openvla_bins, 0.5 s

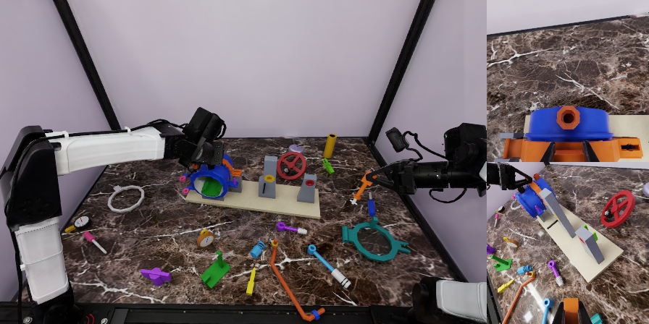R 320 36 591, -74 7 67, 66 -14 74, 9. L -97 -25 754, 13 2 99, 99 9 -14, 23. Camera 634, -2 -76 -65

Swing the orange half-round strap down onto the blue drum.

128 128 128 128 128 128 0 126 129 124 126 127 126 103
